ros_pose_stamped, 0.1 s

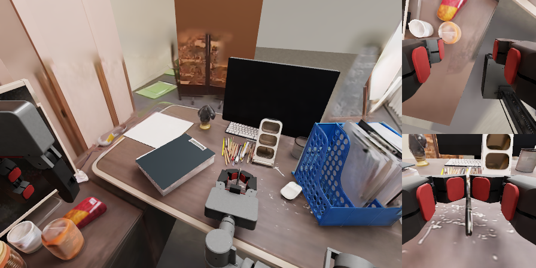R 732 -173 62, 92 -30 -24, -31 -95 0, 2. L 462 436 277, 2 1 -100, -3 -100 -1, 106. Base. Camera 132 -1 738, 80 1 -60, 0 -100 -1
right_pose: {position: {x: 0.7322, y: -0.1728, z: 0.0619}, orientation: {x: 0.778, y: -0.126, z: 0.609, w: 0.095}}
right_gripper: {position: 0.0016}
left_pose: {position: {x: 0.4617, y: 0.4356, z: 0.2774}, orientation: {x: -1.000, y: 0.015, z: -0.009, w: 0.007}}
left_gripper: {position: 0.1060}
base: {forward: 0.0000, left: 0.0000, turn_left: 0.000}

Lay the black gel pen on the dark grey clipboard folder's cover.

right_pose: {position: {x: 0.7318, y: -0.1727, z: 0.0637}, orientation: {x: 0.777, y: -0.126, z: 0.609, w: 0.095}}
right_gripper: {position: 0.0000}
left_pose: {position: {x: 0.4616, y: 0.4356, z: 0.2773}, orientation: {x: -1.000, y: 0.015, z: -0.009, w: 0.007}}
